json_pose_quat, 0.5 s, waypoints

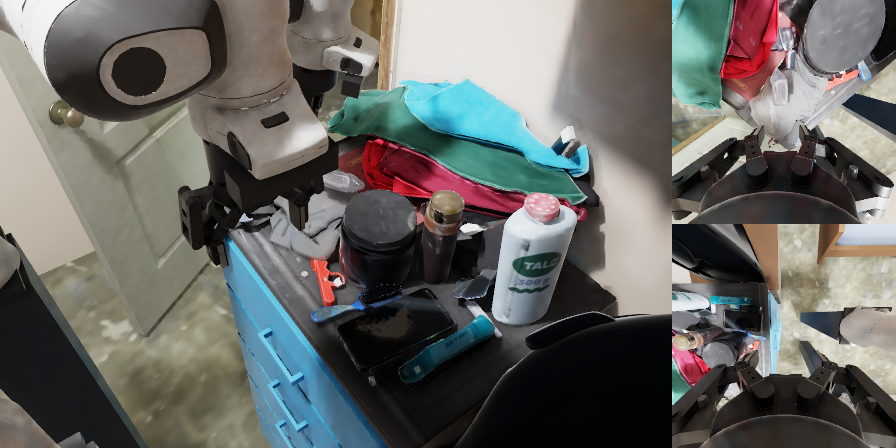R 326 -226 306, -1 -1 -100, -100 0 1, 85. L 543 34 187, -5 15 -99, -75 -66 -6, 55. Camera 172 -588 744, 39 56 -73, 82 -57 0
{"right": {"position": [0.326, -0.226, 0.306], "rotation": [0.009, 0.707, -0.707, -0.001], "gripper": 0.085}, "left": {"position": [0.543, 0.034, 0.187], "rotation": [0.058, -0.909, 0.409, 0.053], "gripper": 0.055}}

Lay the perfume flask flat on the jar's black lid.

{"left": {"position": [0.587, -0.004, 0.137], "rotation": [0.069, -0.934, 0.343, 0.064]}}
